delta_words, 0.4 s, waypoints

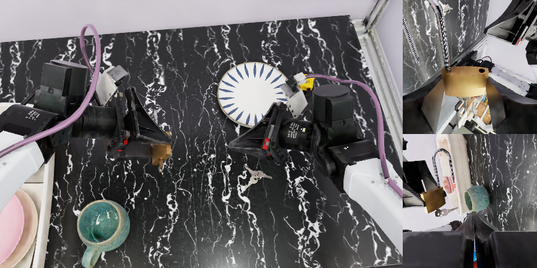R 62 660 282, -84 41 35, 42 90 -5, 0. L -90 624 266, 81 55 19, 55 -83 9, 57. Camera 847, -1 91 42, 100 1 0

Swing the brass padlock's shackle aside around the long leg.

R right 14 down 28 away 1 tipaway 4 ccw 6 tipright 22 L left 36 down 43 away 5 tipnear 1 cw 9 tipleft 18 close 41
